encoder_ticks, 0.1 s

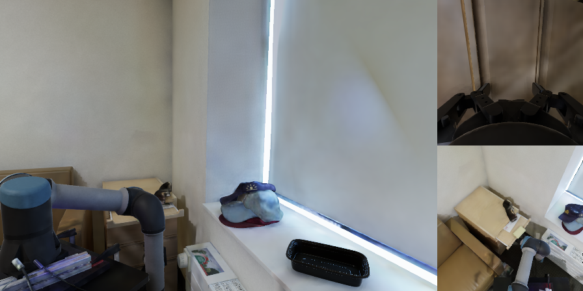R joints -198 17 71 -223 -26 47, 646 164 -295, 57 76 -31, -19 -24 -95, 85. Camera -382 -807 506, 88 45 -13, 46 -89 2
-208,2245,2859,-484,1756,2586,85

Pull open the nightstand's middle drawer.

-194,2250,2838,-488,1746,2608,85
